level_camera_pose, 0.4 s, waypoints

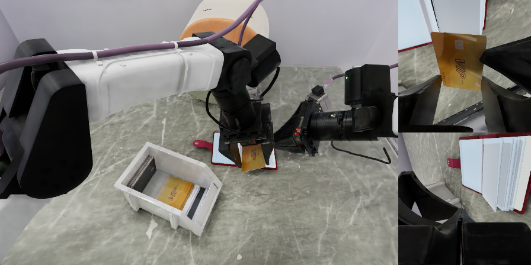R 165 417 348, -71 55 44, 57 81 -10, 0. L 125 430 310, 41 91 3, 90 -40 -15, 53. Camera 501, 2 75 66, 100 -3 0
R541604337429555544557581490000 L531608328541591503590460485053

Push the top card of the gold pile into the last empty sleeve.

L531608328541591503590460485066
